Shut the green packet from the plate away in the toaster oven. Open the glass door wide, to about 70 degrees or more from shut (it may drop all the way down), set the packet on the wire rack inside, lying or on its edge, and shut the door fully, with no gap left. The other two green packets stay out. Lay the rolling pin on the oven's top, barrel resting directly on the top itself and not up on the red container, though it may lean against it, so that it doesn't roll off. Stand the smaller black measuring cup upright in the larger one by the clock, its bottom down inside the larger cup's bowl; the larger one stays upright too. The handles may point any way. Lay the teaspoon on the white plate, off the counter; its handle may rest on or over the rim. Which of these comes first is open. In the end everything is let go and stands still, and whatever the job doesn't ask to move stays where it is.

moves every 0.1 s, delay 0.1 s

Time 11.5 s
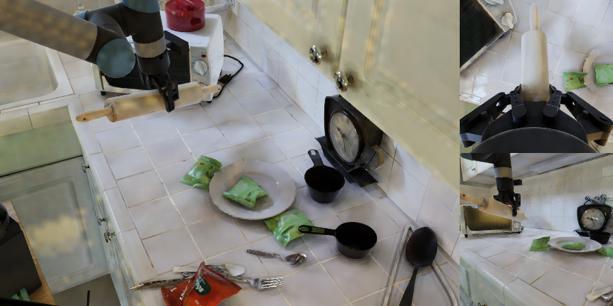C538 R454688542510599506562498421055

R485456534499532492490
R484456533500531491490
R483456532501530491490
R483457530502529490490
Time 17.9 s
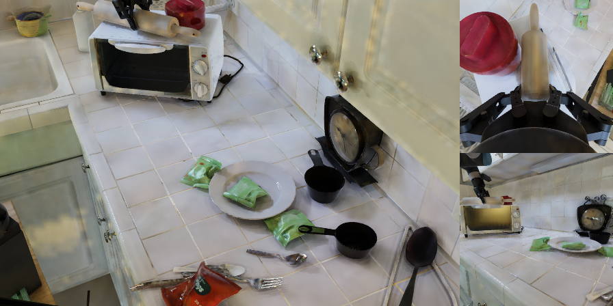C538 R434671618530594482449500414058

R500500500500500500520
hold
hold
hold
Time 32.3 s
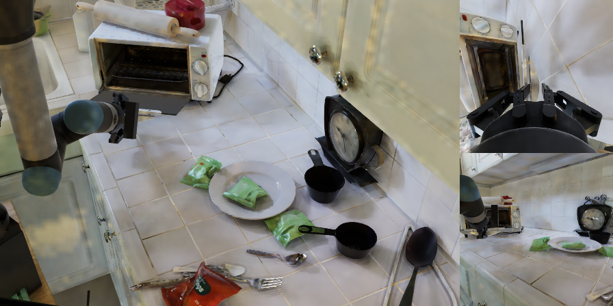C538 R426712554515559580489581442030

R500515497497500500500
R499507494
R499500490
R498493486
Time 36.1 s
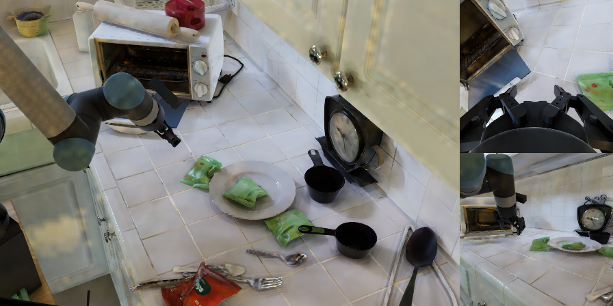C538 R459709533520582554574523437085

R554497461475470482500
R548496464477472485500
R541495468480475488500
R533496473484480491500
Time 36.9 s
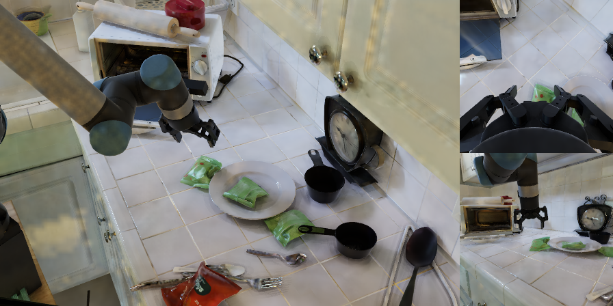C538 R477707521521591535594491467085

R502502497
R501502497
R501502498
R501501498
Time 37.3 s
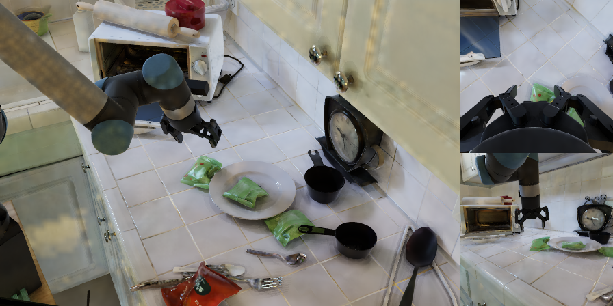C538 R477707520520592534594491468085

R500501499
hold
R501500499499499499500
R504501497498497498500
R509502493495493497500
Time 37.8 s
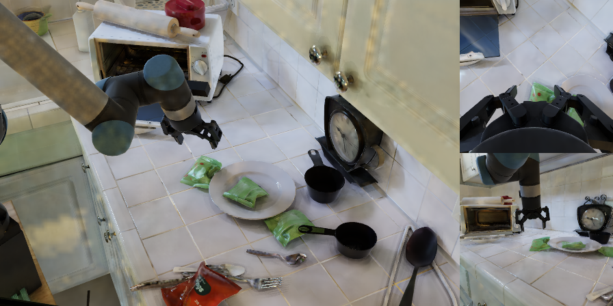C538 R477707519520592534594491468085

R516504488492489496500
R523505482488484495500
R529507477485479494500
R534508472482475493500
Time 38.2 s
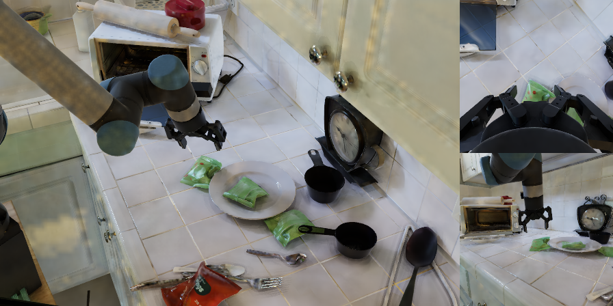C538 R482708516520594529597486478085

R538509467480471493500
R541509463478468494500
R544509460476466495500
R545509458475464496500
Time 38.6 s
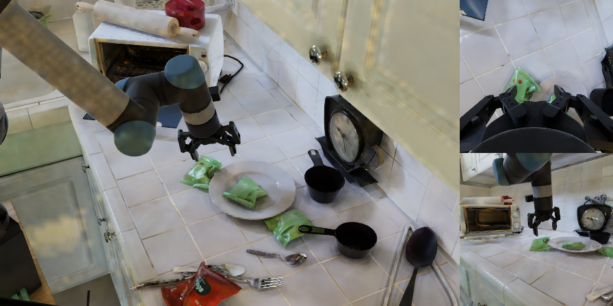C538 R491711508520596518598479506085

R545508457475463497500
R544508456475462499500
R543507457475462501500
R541506458476463502500
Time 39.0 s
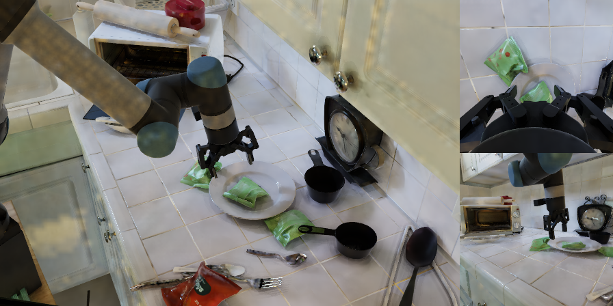C538 R502713497519598503590482539085

R538504460477465504500
R534503463479468504500
R530502467481472505500
R525502471484476505500
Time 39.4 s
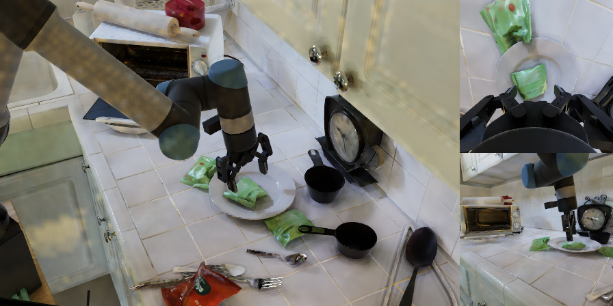C538 R511714487517598489575494566085

R520501477487480504500
R515501483491486503500
R510500490494491502500
R506500494497495501500
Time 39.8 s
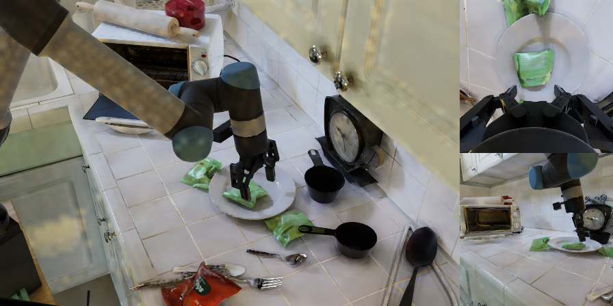C538 R515714482516597482564504577085

R503500498499497501500
hold
hold
hold
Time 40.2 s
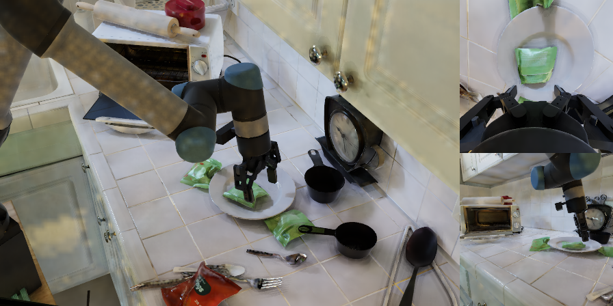C538 R516714481516597481562505578085

hold
hold
R499502500502501503500
R499505500505501506500
R498510501504501506500
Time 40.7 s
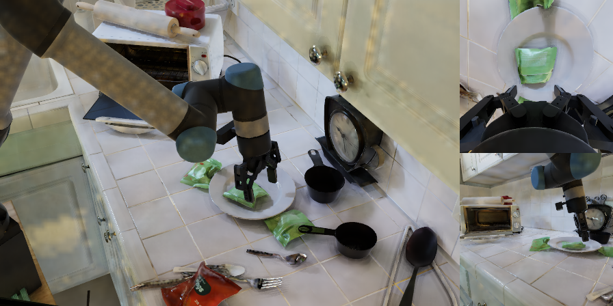C538 R516715481514597482562505578085

R497515502504501505500
R496519503502501503500
R496517502
R497515502
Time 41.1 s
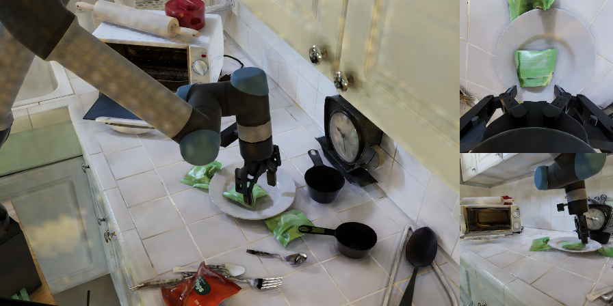C538 R515718482510598485562505578085

R497513502
R497510502
R497508502
R498506502
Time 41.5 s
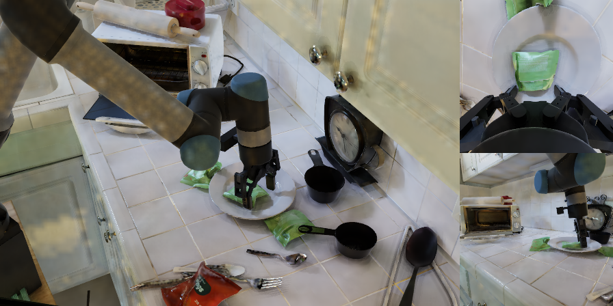C538 R515721482510598485563506578085

R498505502
R498504502
R498503502
R498502502
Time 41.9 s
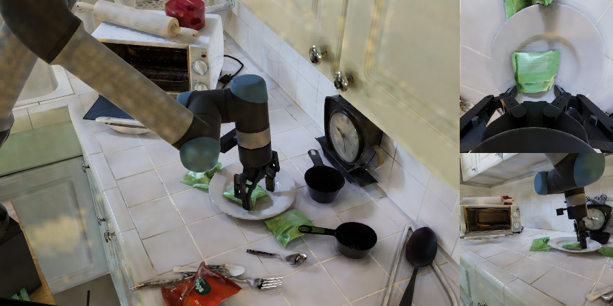C538 R515722482510598485563506578085

R499502502
R499501501500500500460
R499501501500500500460
R499500500500500500460
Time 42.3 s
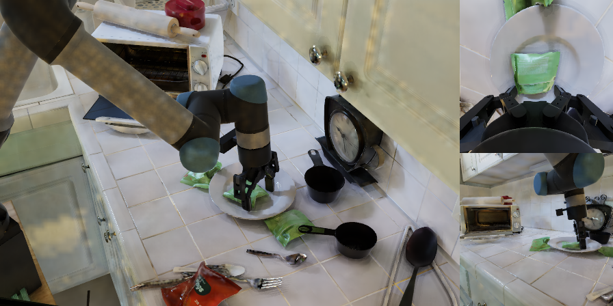C538 R514722482510598485563505578085

R500500500
R500500500500500500460
R499497500500500500460
R499497500500500500460
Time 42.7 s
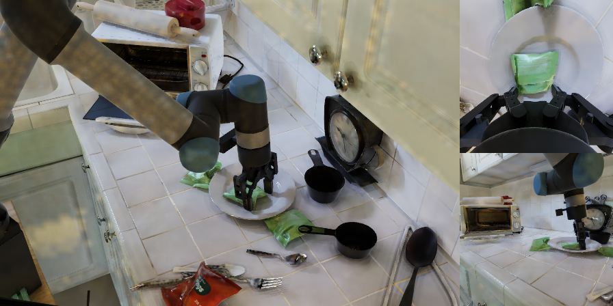C538 R514722482510598485563505578072

R499497500
R499498500
R500498500
R500498500
R500492500
R500486500
R501481500
R501477500
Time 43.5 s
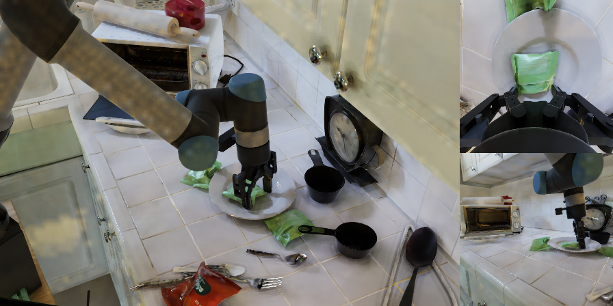C538 R514720483510598485563506578072

R502479500
R502478500
R502477500
R502476500
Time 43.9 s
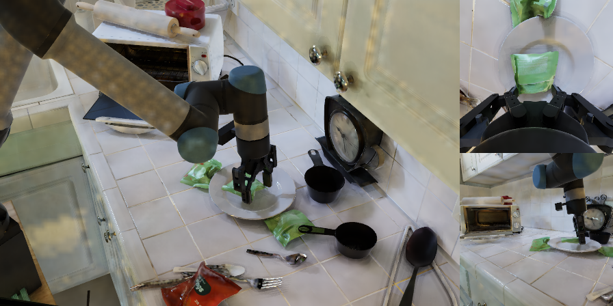C538 R514715483510598485563506578072

R503475500
R503478500
R503483500
R503489500
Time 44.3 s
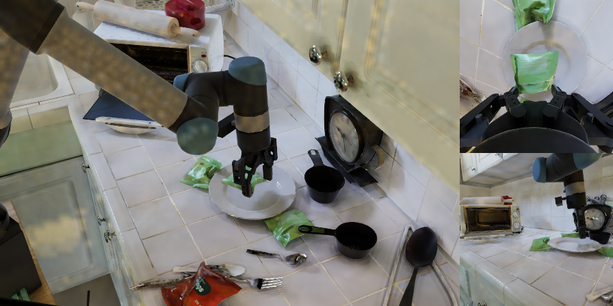C538 R514710483510598485563506578072

R502493500
R502496500
R502497499
R502498499
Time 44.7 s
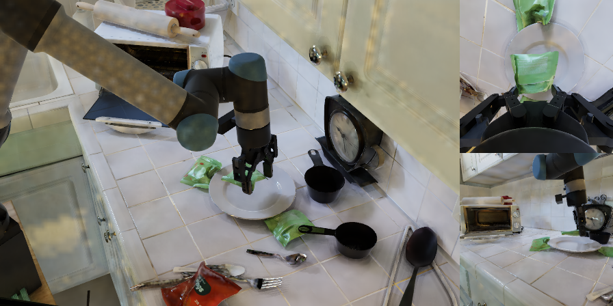C538 R514709483510598485563506578072

R502498499
R502499499
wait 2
R500500502
R499501508502502499490
R496502517503504497490
R493504529506507495490
R489505542509510494490
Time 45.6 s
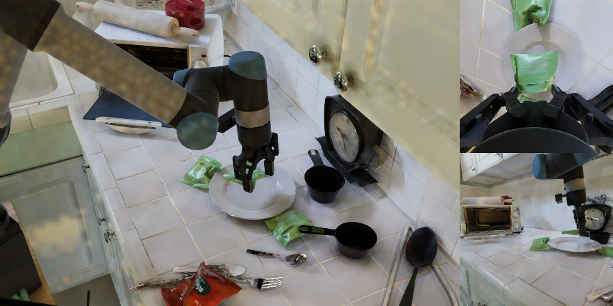C538 R514708485511598486564503576072

R484506555511513493490
R479506567514516492490
R473506577517518492490
R467505585520520492490
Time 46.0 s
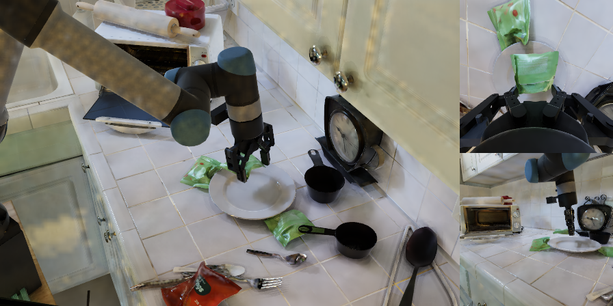C538 R511709498517598494573491568072

R461504592523522492490
R453503597525523494490
R446501600527523495490
R438498602529523498490
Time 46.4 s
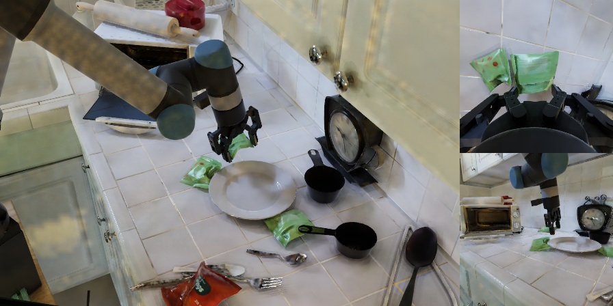C538 R502710520524597509582475550072

R430496602531523500490
R423493600532523503490
R417490596532522506490
R411488591532520509490
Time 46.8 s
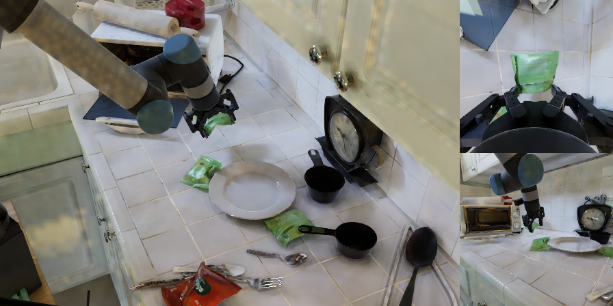C538 R486709545528591529590464525072

R407486585532519512490
R404485578531517514490
R403483571530515516490
R403483563528513517490
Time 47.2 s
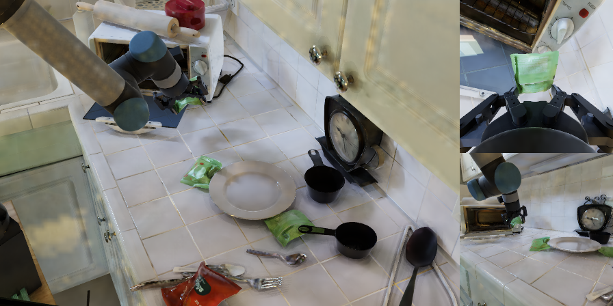C538 R464705566526584548595469501072

R406482554525511518490
R410483546522509518490
R416484538520508518490
R425485531517506516490
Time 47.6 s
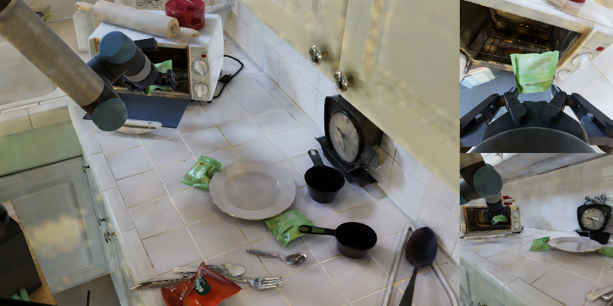C538 R445701577521576561598482489072

R435487524514505514490
R447490517511503512490
R461493512508502509490
R474496507505501506490
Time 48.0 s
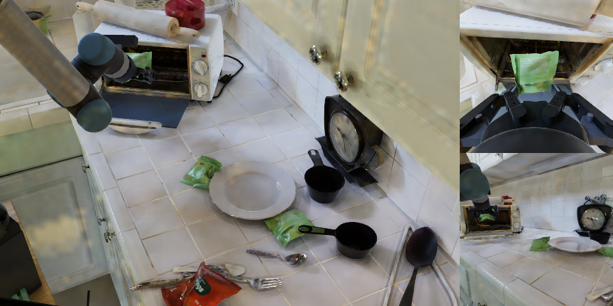C538 R429697584515569570598497482072

R484498504502501504490
R490500502
R494501501
R496502500
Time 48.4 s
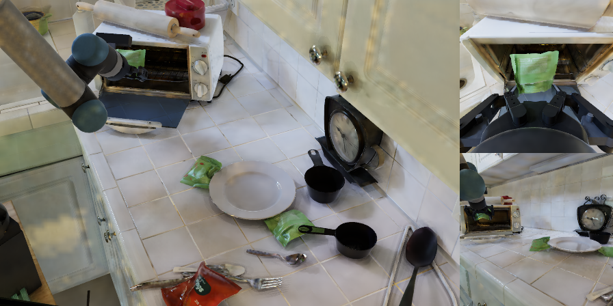C538 R425696586514568572598500482072

R496502499
R497502499
R498502499
hold
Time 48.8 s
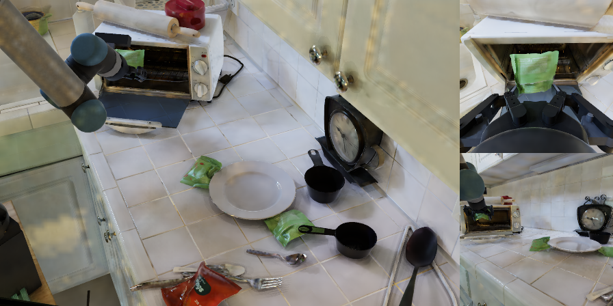C538 R425696585513569572598500481072

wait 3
R502502506
R503505511
R503507516
R504508520
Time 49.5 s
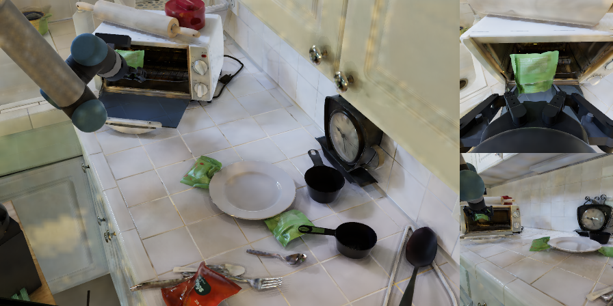C538 R425697587513569571598500482072

R505509522
R505510523
R505510523
R505510522
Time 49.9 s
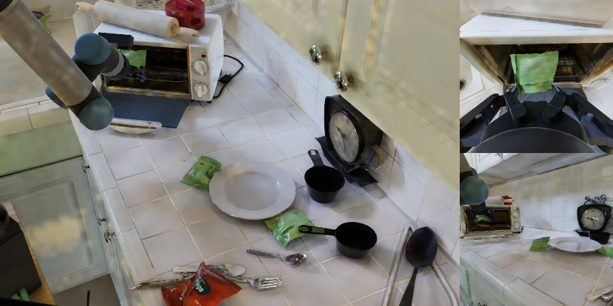C538 R425700592513569571598500482072

R505508523
R505506523
R505505524
R505504525
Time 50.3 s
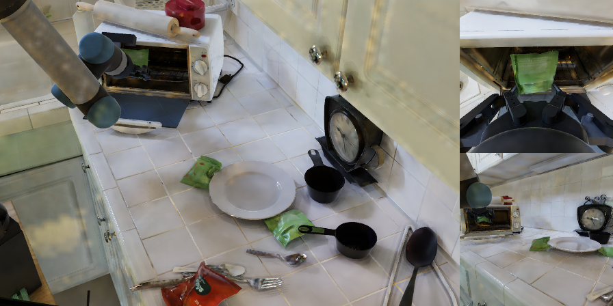C538 R426701597513569571598500482072

R505504525
R506503525
R506503525
R505503524
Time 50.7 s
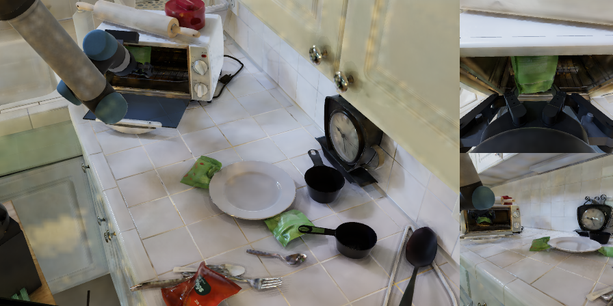C538 R428702603513569571598500482072

R505505524
R505506524
R504506521
R504506517
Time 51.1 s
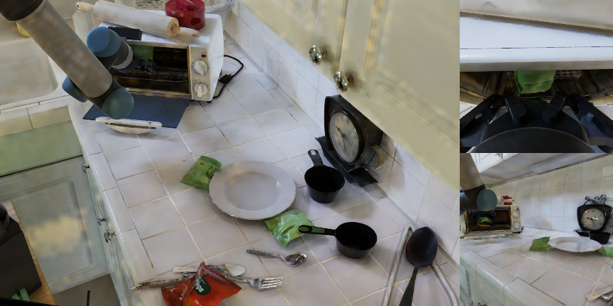C538 R429703608513569571598500482072

R503505514
R502504509500500500514
R501503506500500500513
R501502504500500500513
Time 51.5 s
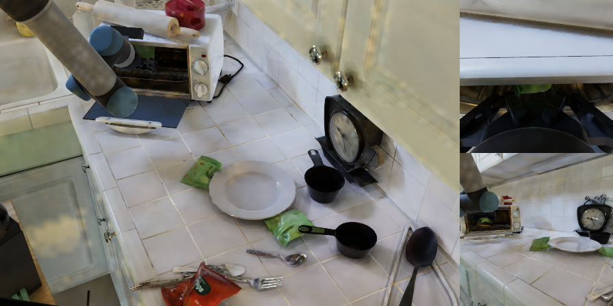C538 R429704611513569571598500482072

R501501502500500500513
R501501502500500500511
hold
hold
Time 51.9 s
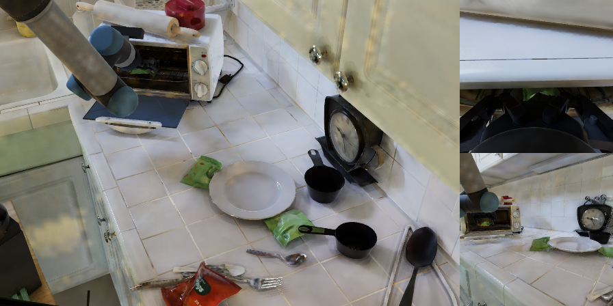C538 R429704612513569571598500482085

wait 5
R499498494
R498496488
R497494483
R497493482
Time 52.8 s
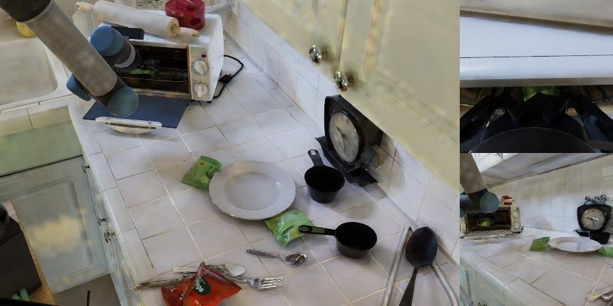C538 R429704610513569571598500482085

R497492480
R497492479
R497491477
R497491477
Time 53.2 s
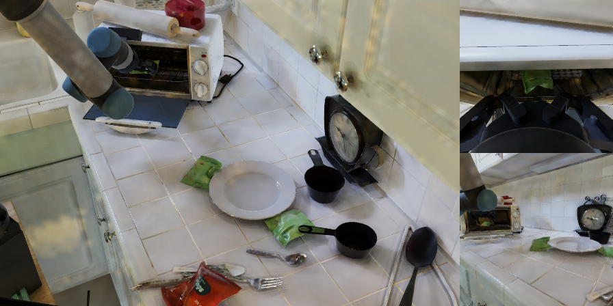C538 R428703606513569571598500482085

R497491477
R497492478
R497493480
R498491481501500500460
